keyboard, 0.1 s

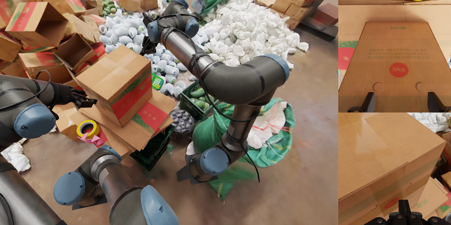R -102 544 657, -62 73 -28, -40 1 92, 0. L -305 547 356, 32 82 48, -84 0 55, 70. Camera 1569, 8 87 48, 100 -9 0

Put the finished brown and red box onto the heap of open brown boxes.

R> s1 L> w1 x1
